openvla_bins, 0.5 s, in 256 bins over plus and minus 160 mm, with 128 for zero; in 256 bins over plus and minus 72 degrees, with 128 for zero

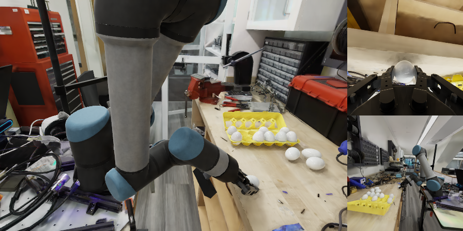R 231 208 560, 73 51 45, -24 -43 87, 42. Camera 455, 2 -90 -44

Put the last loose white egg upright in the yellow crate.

138 83 142 121 118 152 90
